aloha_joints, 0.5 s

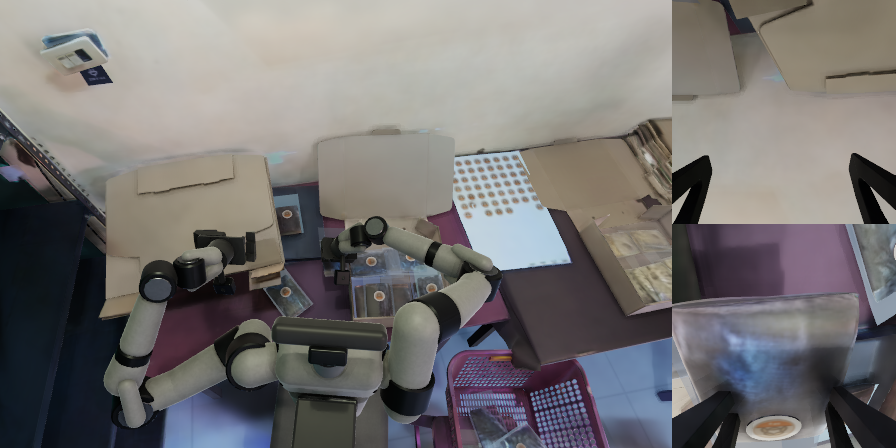R joints -53 37 -69 -106 -53 -33 -53, 380 26 125, 11 28 -95, -17 95 26, 50. L joints 52 72 127 -141 6 -66 -67, 281 252 415, 79 -3 -61, 0 100 -4, 89. Camera -181 -17 1263, 51 3 -86, 7 -100 1
[0.900, 1.250, 2.218, -2.458, 0.113, -1.159, -1.176, 0.99, -0.921, 0.642, -1.207, -1.848, -0.932, -0.581, -0.924, 0.55]

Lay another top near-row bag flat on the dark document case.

[0.900, 1.250, 2.218, -2.458, 0.113, -1.159, -1.176, 1.00, -0.892, 0.535, -1.196, -1.760, -0.968, -0.590, -0.923, 0.52]
